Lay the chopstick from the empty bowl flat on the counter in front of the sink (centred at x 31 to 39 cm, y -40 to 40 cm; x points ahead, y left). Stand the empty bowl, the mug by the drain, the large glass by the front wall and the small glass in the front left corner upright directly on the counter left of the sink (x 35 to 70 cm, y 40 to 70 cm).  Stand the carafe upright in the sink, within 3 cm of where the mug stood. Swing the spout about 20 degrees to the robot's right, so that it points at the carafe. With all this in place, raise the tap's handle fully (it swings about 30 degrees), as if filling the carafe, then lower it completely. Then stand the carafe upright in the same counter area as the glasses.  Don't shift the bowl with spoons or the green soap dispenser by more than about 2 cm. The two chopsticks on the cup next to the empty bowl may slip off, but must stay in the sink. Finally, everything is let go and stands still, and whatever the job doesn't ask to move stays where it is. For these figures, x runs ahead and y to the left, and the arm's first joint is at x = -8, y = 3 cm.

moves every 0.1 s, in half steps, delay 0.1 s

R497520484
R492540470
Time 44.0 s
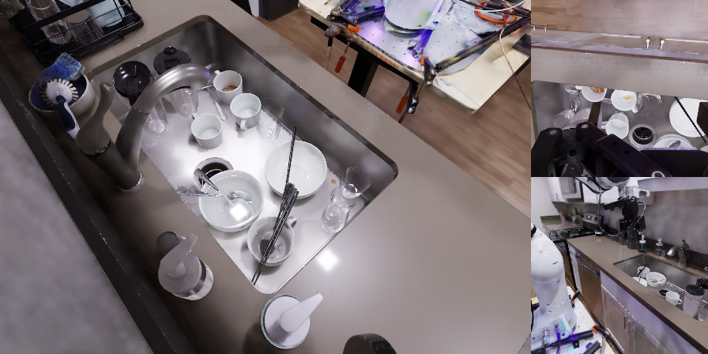C562 R531562410487598515569519430088e628480480

R485580441499492498494
R481610418498486496494
R478634399497480493488
R477646391496476491493
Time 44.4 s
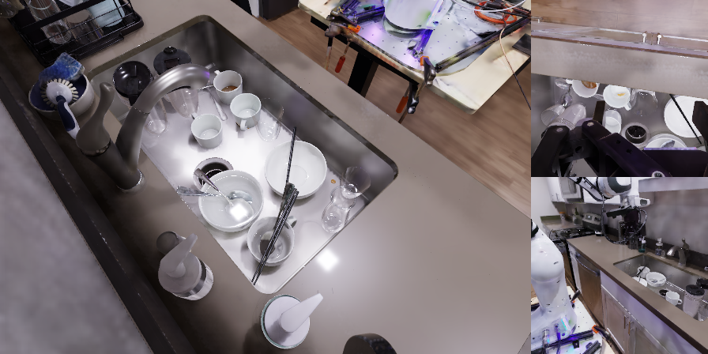C562 R529575401487598513574518435079e620478473

R476650390497470488486
R473650389497466488492
R470648388496464487485
R469644384496462487492
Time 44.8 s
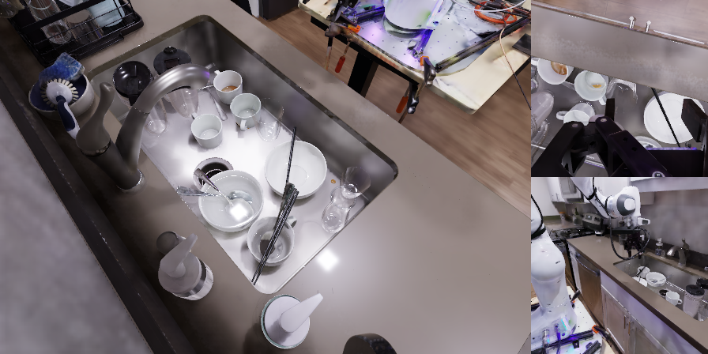C562 R526597387490599509583514446065e604478459

R464642380496462487482
R463642373496460487489
R462642370498462486483
R460642366498462486491
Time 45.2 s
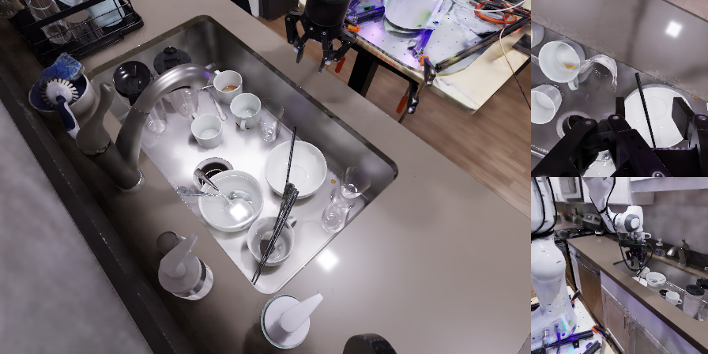C562 R523618372494600507593508463047e588484443

R461644368498466486486
R460646371498468486494
R463638387497474488493
R467628403497480493500
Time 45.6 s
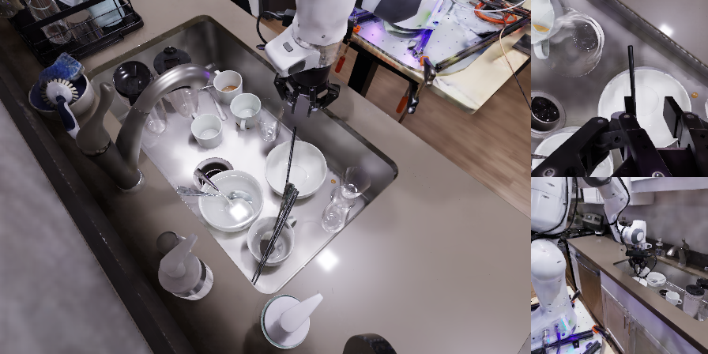C562 R520639357499600506598502478033e573496427

R473604431497486495500
R477582453496492497500
R481548469497494499500
R482522477
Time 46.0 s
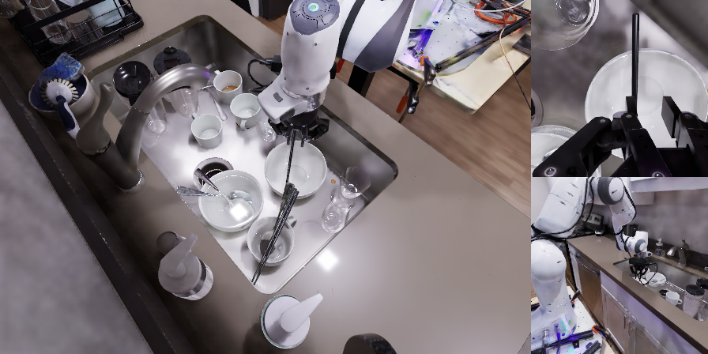C562 R518653351502600506598499482030e566507419

R485504483
R486494485
R488494488
R489496490
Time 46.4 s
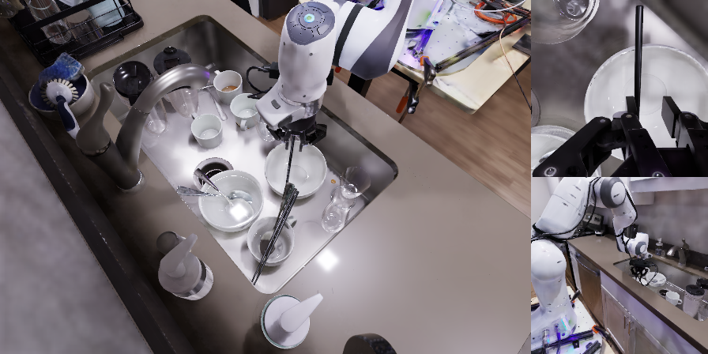C562 R518654350502600505599499483030e564509418

R491498491
R493500495
R496502497
hold
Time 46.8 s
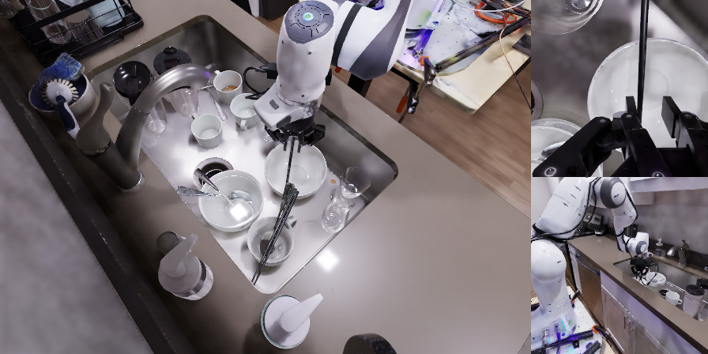C562 R516654348501600504599500484030e564509418

hold
hold
hold
hold
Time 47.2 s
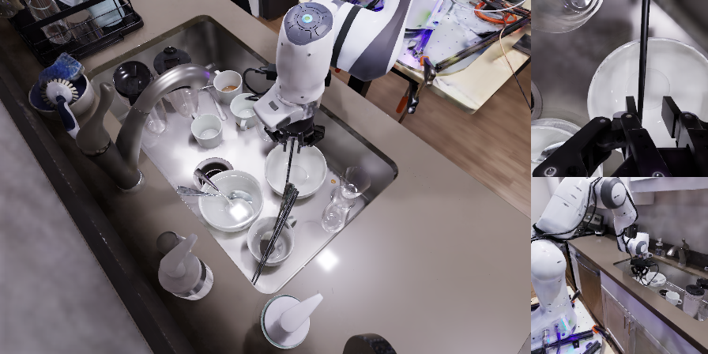C562 R516654348501600505599500484030e564510417

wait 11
R502522504
R502544504
R502562504
R498572501
R494564496
R488554494
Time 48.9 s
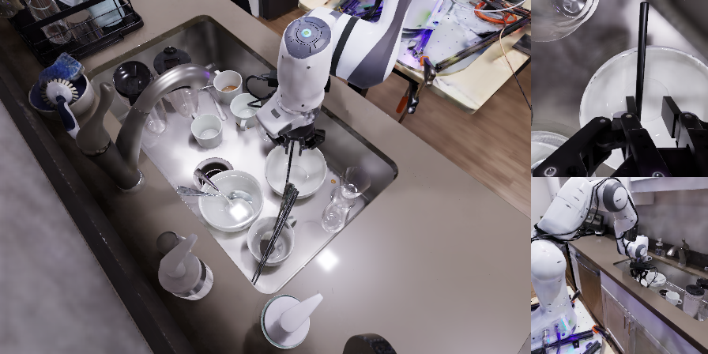C562 R518662350503600506599498485030e562513416

R488538493497504504500
R487526491498504505500
R487514491496504506500
R489508492496504506500
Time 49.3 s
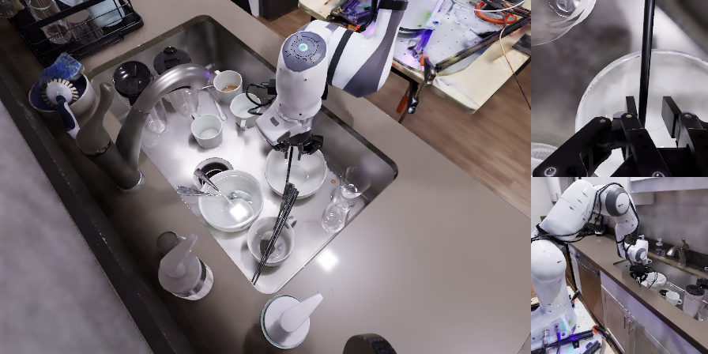C562 R518666350503600506599498485030e561516414

R490506494498504505470
R493504495498504505470
R493504495498502505474
R496504495497502504485
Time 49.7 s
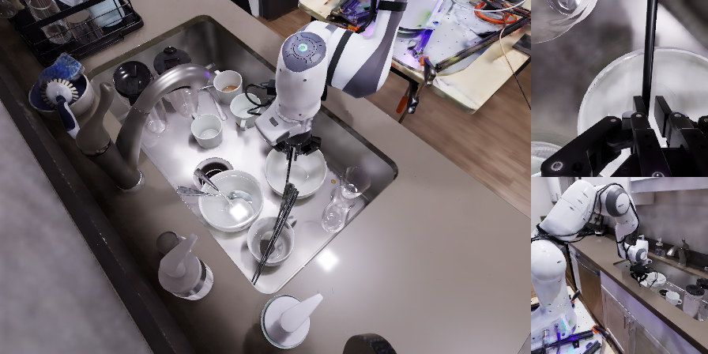C562 R517666350502600506599499484011e561517414

R498504496499502503493
R499504498498502501493
R502504499500500500493
hold
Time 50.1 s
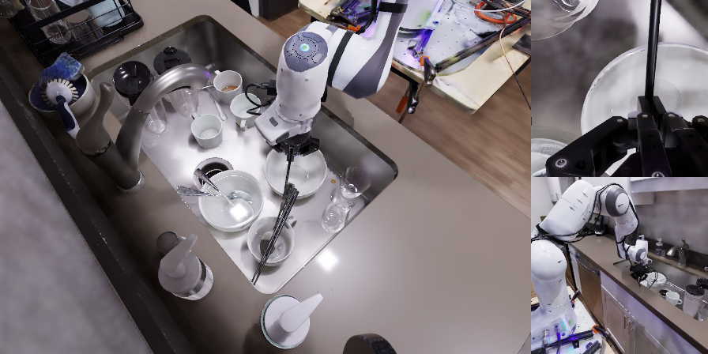C562 R516666349501600505599500484007e561517414

R503504501
R503502501
R503502501
R503502501
hold
R503502501
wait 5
R497484504
R492466506
R478432515
R467398523
R463350533499488498493
R469316542499478498493
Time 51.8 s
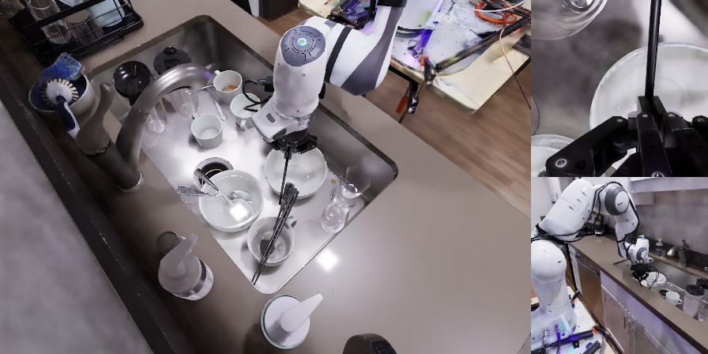C562 R514662350500600505599501484007e562514416

R502300555496454497493
R537300567496436497493
R584322582496420495493
R618346592498412496493
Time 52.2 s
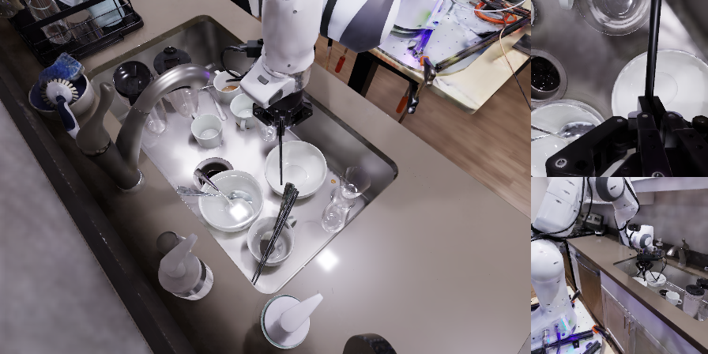C562 R510638353499600503600501506007e567501426

R643382609498410496493
R655408623498412496493
R643448626496424497493
R623480623496436500493
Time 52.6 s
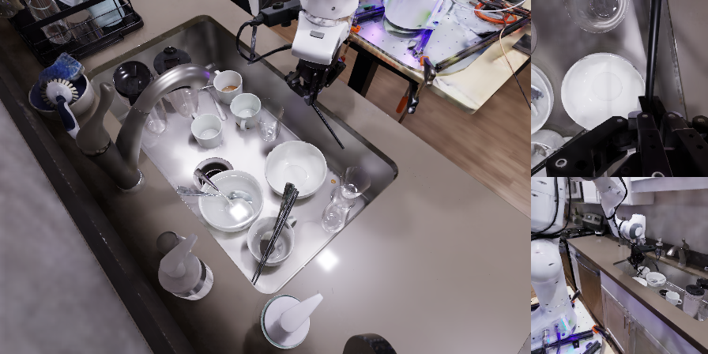C562 R528624363501600502588498548007e580487438

R586514601495460503493
R556536575495478504493
R530538548497490504493
R512534530496494502493
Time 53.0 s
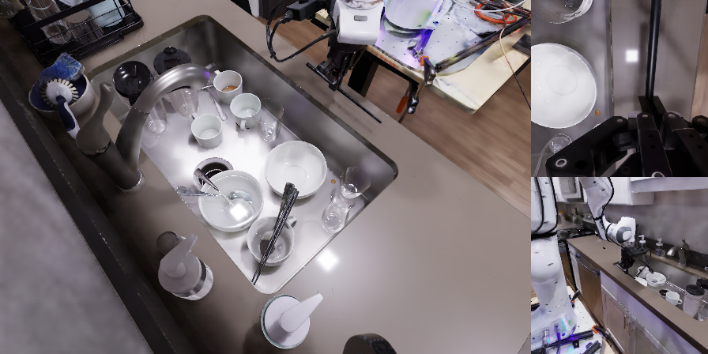C562 R542629375501600501576498565007e588482444

R499526516497496504493
R493520512
R490516511
R490510511
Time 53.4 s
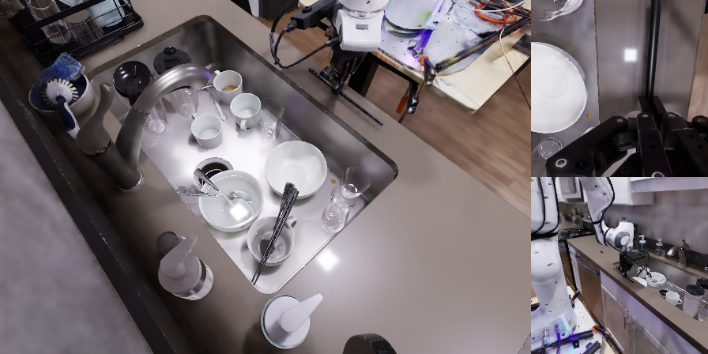C562 R543633376502600501575498566007e586483443

R489504510
R489498510
R489492510
R489492510
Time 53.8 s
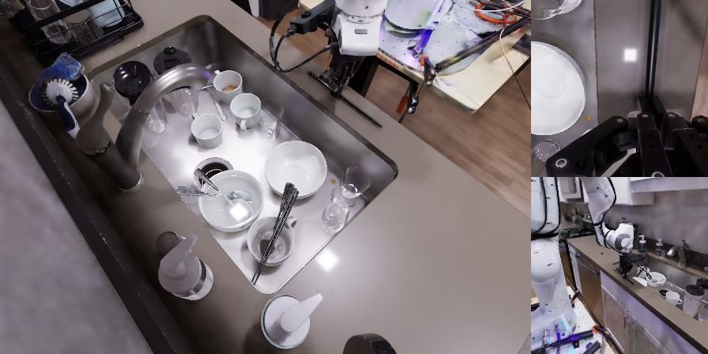C562 R543635376502600501574498567007e585484442

R489492510
R492492511
R495494509
R499492507
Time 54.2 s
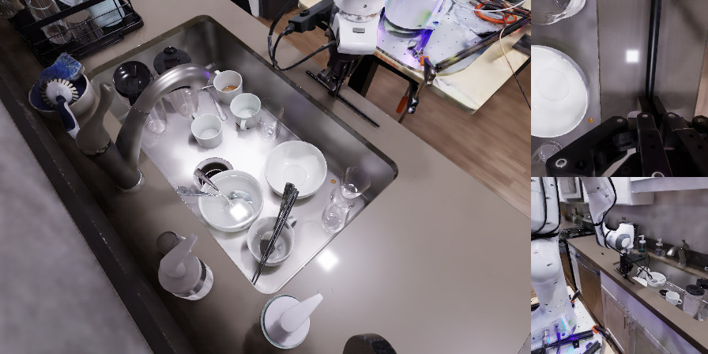C562 R542635377501600500575499567007e584484442

R502492504
R504492503
R503492501
R503494501
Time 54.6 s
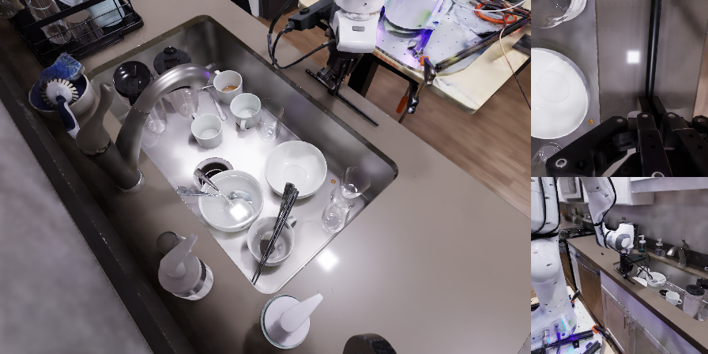C562 R541634378500600500575500566007e585484443

R502498499
R504500498
hold
hold
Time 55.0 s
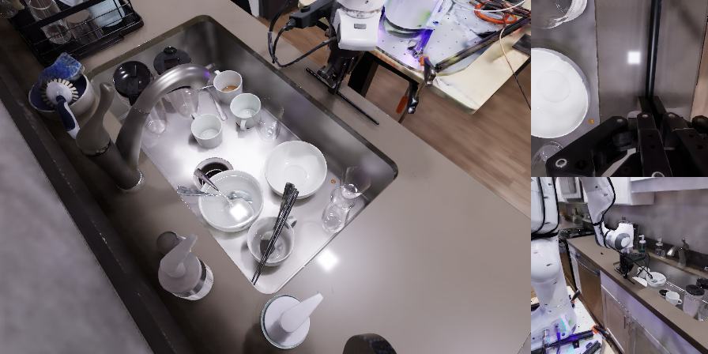C562 R542634378500600500575500567007e586483443

R500500500500500500523
R500500500500500500523
R500500500500500500522
R500498500500500500511
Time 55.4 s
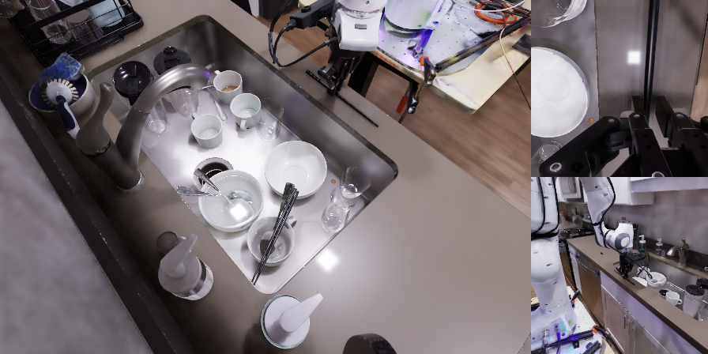C562 R542634378500600500575500567023e586483443

R500474496501504497500
R500452491503510496500
R501436460506524495500
R501430424507536492500
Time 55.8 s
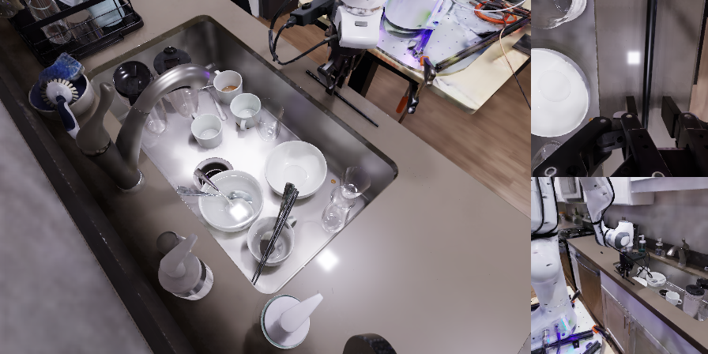C562 R542631377500600501576500565030e587483443

R502454375509554487500
R503484336510568480500
R503542321511580472500
R501592318510588466500
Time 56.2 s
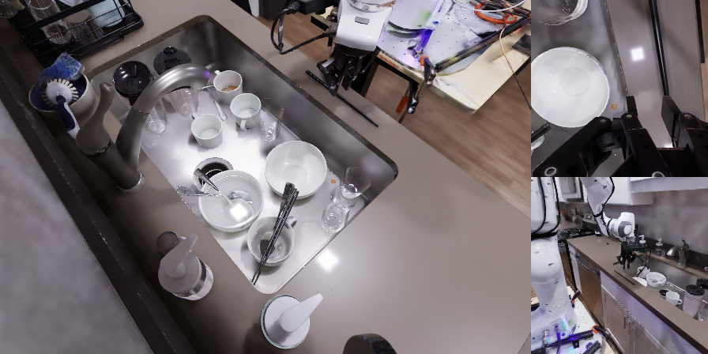C562 R541622364501600504590497543030e587484441

R505638331509588464500
R509664347509586463500
R516668377507570468500
R521658401506556475500
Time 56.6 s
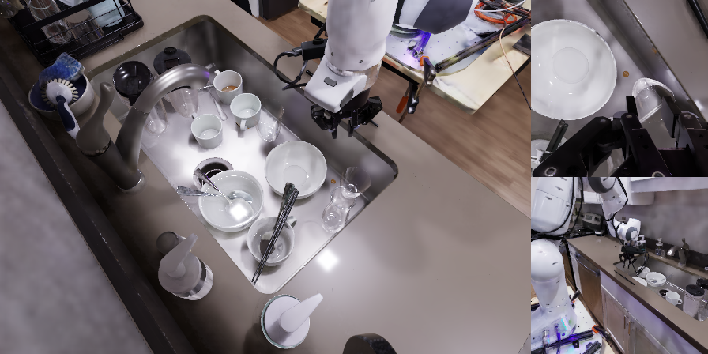C562 R543635342517599503599483501030e572497426

R519630429503534483500
R516604450502520490500
R509568467499510494500
R502542477500506496500
